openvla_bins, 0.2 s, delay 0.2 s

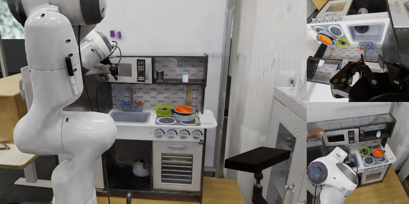R -210 -120 1229, 24 53 82, -96 3 26, 43. Camera 537, 0 -95 -30

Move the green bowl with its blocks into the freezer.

160 142 154 131 116 119 117
